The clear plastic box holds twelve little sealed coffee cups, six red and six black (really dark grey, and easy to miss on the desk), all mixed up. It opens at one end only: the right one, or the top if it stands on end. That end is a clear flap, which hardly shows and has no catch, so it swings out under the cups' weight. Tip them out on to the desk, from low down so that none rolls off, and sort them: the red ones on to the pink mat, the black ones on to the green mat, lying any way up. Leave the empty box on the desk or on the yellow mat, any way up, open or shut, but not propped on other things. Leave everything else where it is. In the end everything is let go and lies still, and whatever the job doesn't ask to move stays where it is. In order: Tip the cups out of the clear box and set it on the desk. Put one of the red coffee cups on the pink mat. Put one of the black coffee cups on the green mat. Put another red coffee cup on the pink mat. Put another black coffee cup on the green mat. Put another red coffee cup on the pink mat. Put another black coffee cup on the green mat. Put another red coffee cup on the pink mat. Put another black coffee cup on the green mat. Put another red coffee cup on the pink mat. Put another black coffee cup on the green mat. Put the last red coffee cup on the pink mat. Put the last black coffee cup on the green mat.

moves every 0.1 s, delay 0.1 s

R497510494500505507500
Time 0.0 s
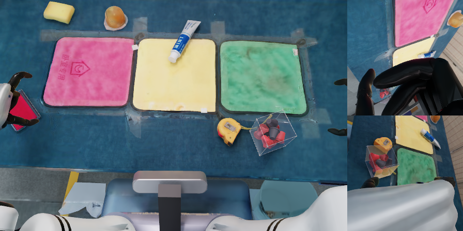C566 R595661326438565544509450586102e616596249 L408664335556570545492450587101e378597258

R494520487501510513500
R491527483501513517500
R490527483501514518500
R489528484501514518500
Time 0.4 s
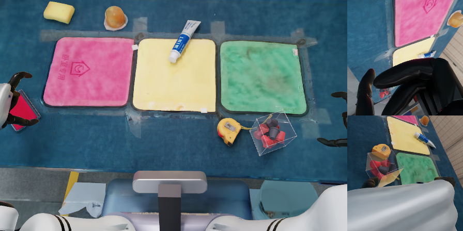C566 R592671320433550555534454582102e613608244 L408664335556570545492450587101e378597258

R489528485501514518500
R487527486501514518500
R486527486501514518500
R485527488501514518500
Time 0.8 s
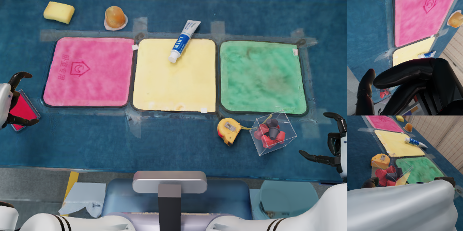C566 R586684314436529571563467571102e603626236 L408664335556570545492450587101e378597258

R484528489501514518500
R482527490501514518500
R481527491501515518500
R481524494501514517500
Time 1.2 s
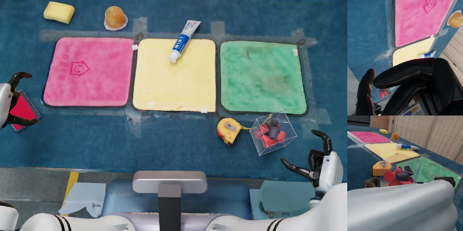C566 R578695310446512583582486556102e590639231 L408664335556570545492450587101e378597258

R481522495501513515500
R490513497501507509500
R497504499500502502500
hold
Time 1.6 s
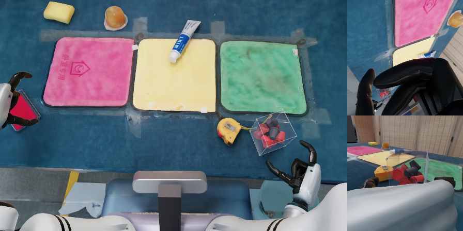C566 R574700309452506587587494549102e582644230 L408664335556570545492450587101e378597258

hold
hold
R498500509
R496500518
R491500521
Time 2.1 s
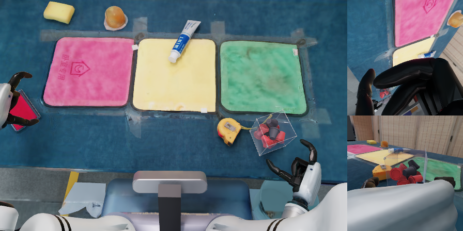C566 R574699313452507588587493548102e581645232 L408664335556570545492450587101e378597258

R489501520
R489501517
R491501514
R495501508500500501460
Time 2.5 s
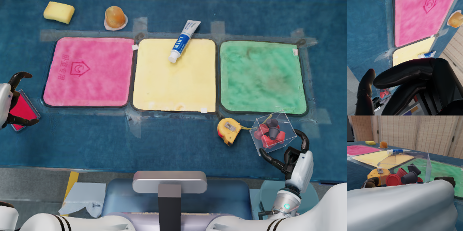C566 R570700319452506588587494548102e580647235 L408664335556570545492450587101e378597258

R498501503500500501460
R500500501500500500478
R499499501500500500477
R499499501500500500477
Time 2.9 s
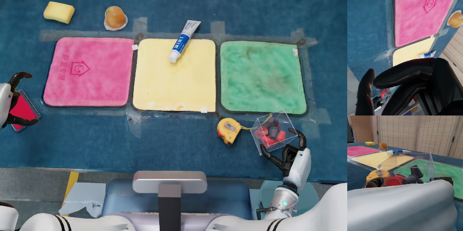C566 R570700320452506588588494548087e580647236 L408664335556570545492450587101e378597258

R500498500e504499506
R500490500e510496505
R499482501
R500475501
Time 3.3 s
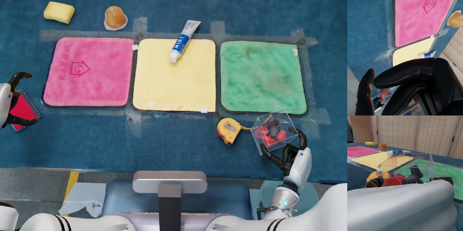C566 R569696320453506588588494548087e582646237 L408664335556570545492450587101e378597258

R500473500
R501483500
R500494500
hold
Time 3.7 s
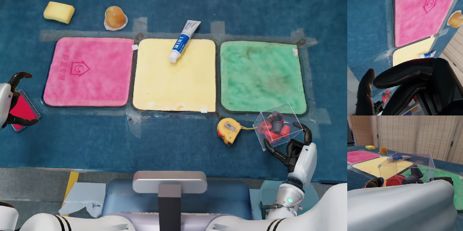C566 R570690320452506588588494548087e586643236 L408664335556570545492450587101e378597258

hold
R492488502501496496490
R483478505501492493490
R471473511503486488490
R464475513504483484490
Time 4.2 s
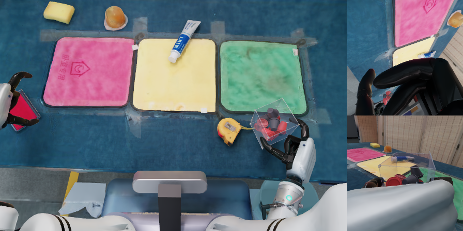C566 R563683322444511582581484557087e589642239 L408664335556570545492450587101e378597258

R459481514504480483490
R458486515504479482490
R458492515504478481490
R459494514504478481490
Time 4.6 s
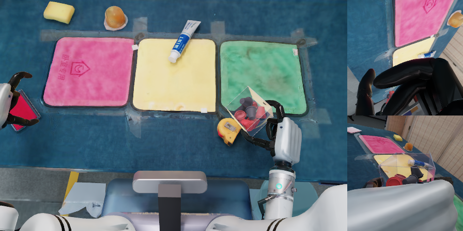C566 R545678329426528561549460577087e594639250 L408664335556570545492450587101e378597258

R460496514504478480490
R459496514504478481490
R459501515504478481490
R460506515504478481490
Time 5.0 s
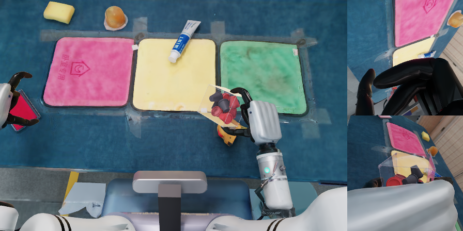C566 R528678335422548539509447585087e596634264 L408664335556570545492450587101e378597258

R461509514503478480490
R462509514503478480490
R461508514504478481490
R461509515504478480490
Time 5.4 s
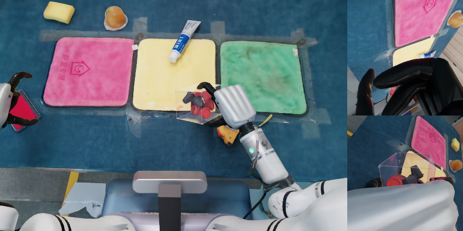C566 R515682340428567520473446580087e595627279 L408664335556570545492450587101e378597258

R461509514503479480490
R462507514504479480490
R461506514504478480490
R461506515504478480490
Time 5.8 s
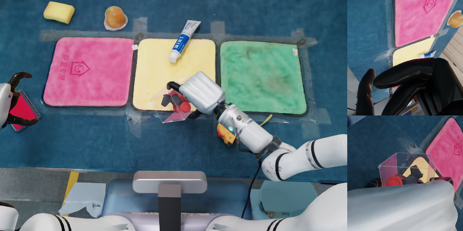C566 R497686346450587502431459560087e585615297 L408664335556570545492450587101e378597258

R461505514504479480490
R461504514504479480490
R461503511507481481490
R462504508512483481490
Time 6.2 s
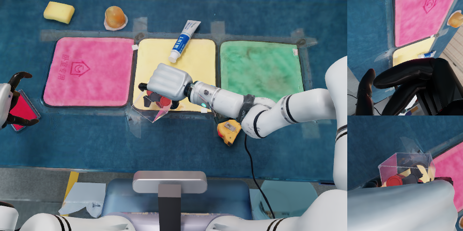C566 R484688351474597499411476538087e573606308 L408664335556570545492450587101e378597258

R467504496516491487490
R481502493513498494490
R482506486513502497490
R478504489523501495490
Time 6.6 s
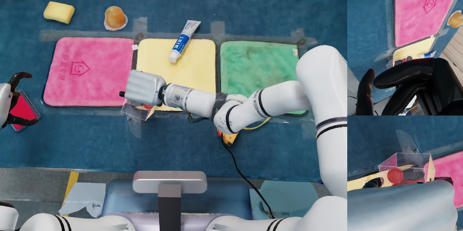C566 R474690351489597523405483525087e561607310 L408664335556570545492450587101e378597258

R472507481522501495490
R492504486518501495490
R511500489515500496490
R522499496511501498490
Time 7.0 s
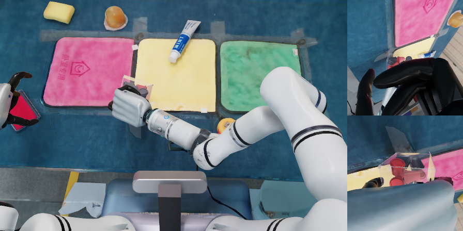C566 R472691345497586551403485521087e554616308 L408664335556570545492450587101e378597258

R521500497506500499490
R521499499506500499490
R522498500506500498490
R522497499506500498490
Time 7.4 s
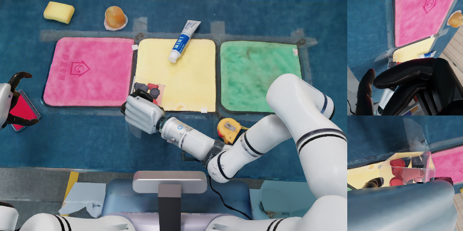C566 R480691344499582557403485519087e558618307 L408664335556570545492450587101e378597258

R522496500506500499490
R522496500506500499490
R523496500506500498490
R522496499506500499490
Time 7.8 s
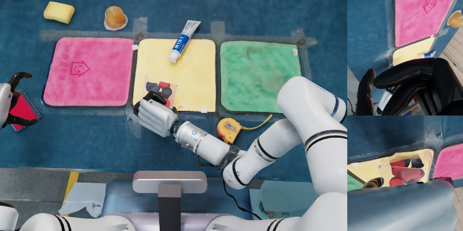C566 R489690344501577564403486518087e563619306 L408664335556570545492450587101e378597258

R522497499506500499490
R522497499506500498490
R523496500506500498490
R522496498508500498490
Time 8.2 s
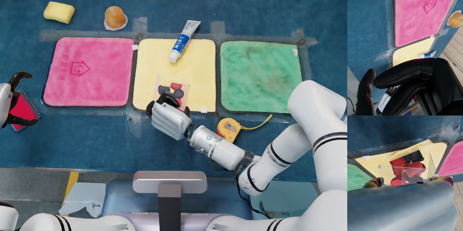C566 R498689343502572570402487517087e568620304 L408664335556570545492450587101e378597258

R522496497510500497490
R520497495511500497490
R520497494512500497490
R520498492513500497490
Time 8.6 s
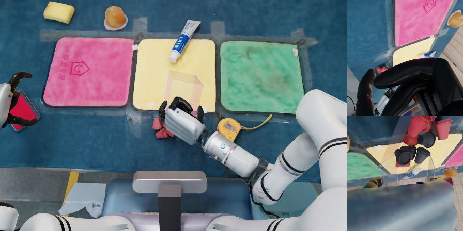C566 R507687342506559581402489515087e572624301 L408664335556570545492450587101e378597258

R520498492514500497490
R511499495507500498490
R503500498
hold
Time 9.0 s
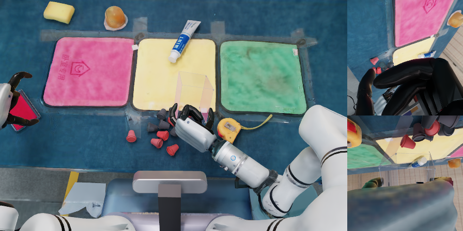C566 R512686340507549587401490514087e574628297 L408664335556570545492450587101e378597258

hold
hold
hold
hold
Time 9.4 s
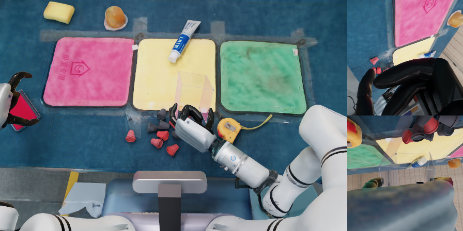C566 R512686340507549587401490514087e575626298 L408664335556570545492450587101e378597258

R507487498493504501490 L509512499500507505460
R514475496486508503490 L518524498499514510460
R521468495481511504490 L527531498498519513472
R527468494479512504490 L529532498499521515487
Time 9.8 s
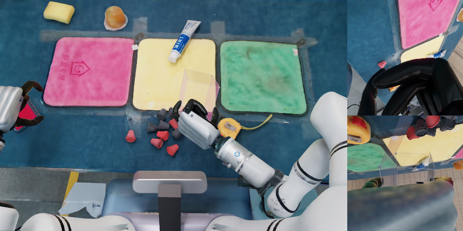C566 R517678338514564576404490525087e580616300 L414672334553577535513452587053e379600262

R539481491478512504490 L532533497499522515500
R550494488478513503490 L533532497499522515500
R558501486478513502490 L535529497499521515500
R560501486479512502490 L537526497499521514500
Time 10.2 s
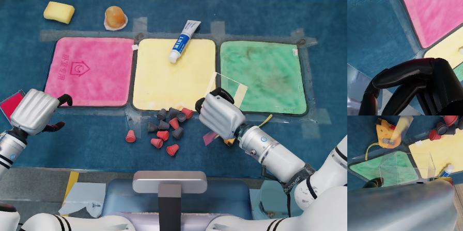C566 R535673333519586547411495545087e590595300 L427685333542588520549459577047e382604270

R563502485481511501490 L539523496498522514500
R565502485482510501490 L539522496498522515500
R567504484483509501490 L540520496499521515500
R568504486485507500490 L541520496499521515500
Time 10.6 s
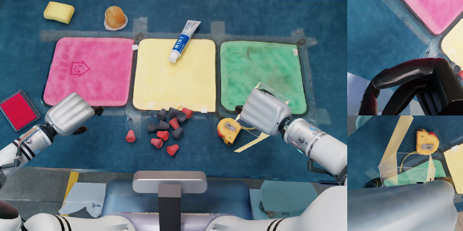C566 R561674326519597518420505559087e597575292 L443694332525596508578475558047e387604282

R562515486487506499490 L542520495498521514500
R557525487488505499490 L541520495498521514500
R541537488490504500490 L537519496498520514500
R529545491494502499490 L534517496498518513500
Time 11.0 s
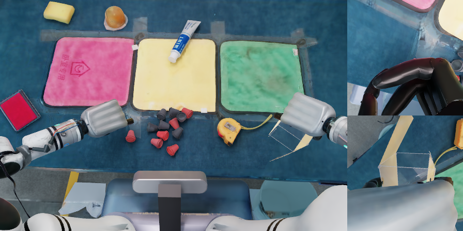C566 R584684322519598500425515564087e599572288 L459702330506600501595494532047e394602293

R515541492496502501490 L519510498499510507500
R510532495497502501490 L507503499500503501500
R504523498
R502519499
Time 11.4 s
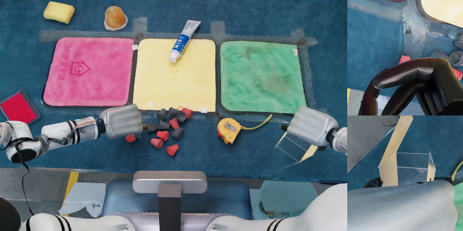C566 R589697320518598495426517565087e602583289 L464705329500600500597500524047e399602298

R500510498500500500519
R500503498500501500519
R499495499499501501512
R500490499
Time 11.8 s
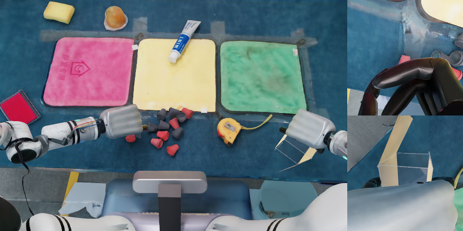C566 R589699320518598494426517565095e602584289 L464705329500600500597500524047e399602298

R501478500
R500468499
R501479500
R501494499
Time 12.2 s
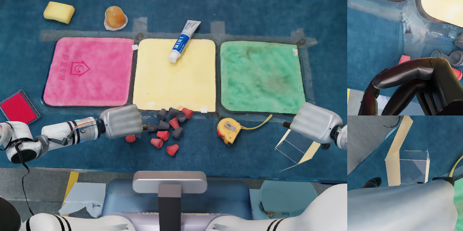C566 R589689320518598495426517565095e601577288 L464705329500600500597500524047e399602298

R500501498
hold
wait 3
R486501501501500501460 L499509499
R473501503502500502460 L498518498
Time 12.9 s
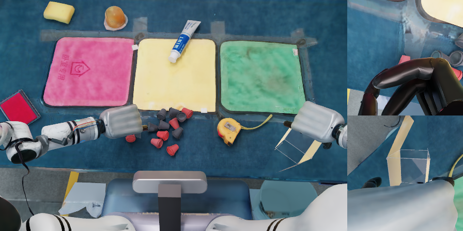C566 R588690320518598495426517565077e600577289 L464706330500600501597500524047e399603298

R456501506502500505473 L499521497
R448502508502500506490 L501519499
R440502509502500507500 L501512499500500500468
R438502509502501507500 L501506499499500500468
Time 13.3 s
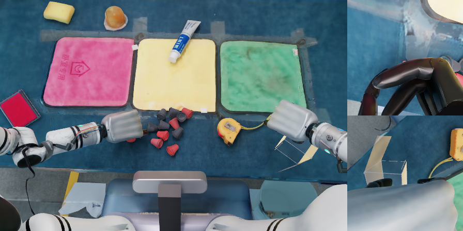C566 R567690323512599499425510565048e598581293 L463714329500600500597500524027e401609297

R436501509503501507500 L501501500500500500492
R436501509503501507500 L500500500500500500492
R436501509502501508500 L500492499499500500492
R436502509502501508500 L499484500
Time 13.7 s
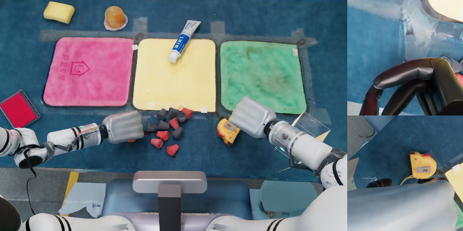C566 R538691328502600504424499565048e590594300 L463712328500600500597500523026e400607297

R437507509503500507500 L497478507500497500490
R438512508503500507500 L495477513500494500490
R443517508503501506500 L492480521500492500490
R447520507502501506500 L489483526500491501490
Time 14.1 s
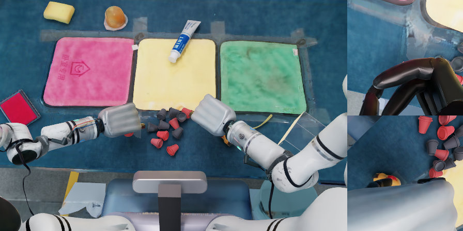C566 R517696331494599508425490565048e580606304 L462704333501600500595499530026e398602298

R458519505502500505500 L489490527500492501490
R467516504502500504500 L490495526500493500490
R482509502 L494498515500496500490
R494502500 L498499505
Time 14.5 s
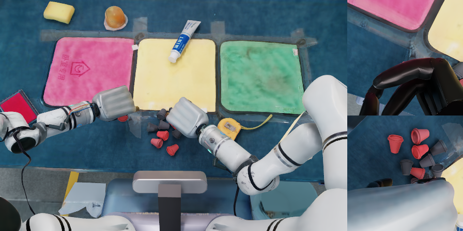C566 R503702333489599511425484565048e571617305 L458701342500600500592500540026e398599298

hold
hold
R495507497 L496500513500498500490
R490515493 L490500525500495500490
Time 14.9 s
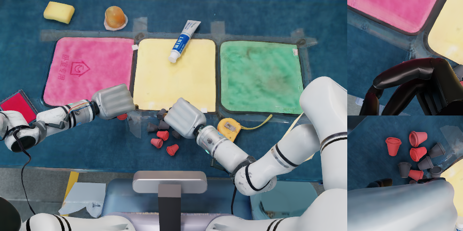C566 R502704332488599511426484565048e570620304 L456701346501600499591500542026e399599299

R493518494 L485499538501494501490
R499518498 L483500545500493501490
R501515499 L483507545501493501490
R500513498 L485516540501493501490
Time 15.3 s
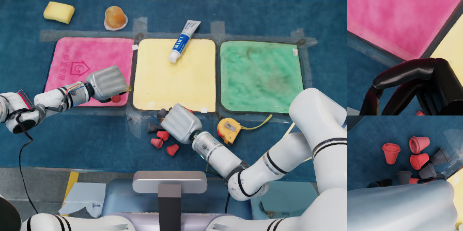C566 R500711332488599511426484565047e567624302 L449703364500600499585500552026e404603302

R500509499499500500468 L493524522500495501490
R500506499499500500468 L499528509501497501490
R500502499500500500493 L502522499
R500500499500500500494 L500511498
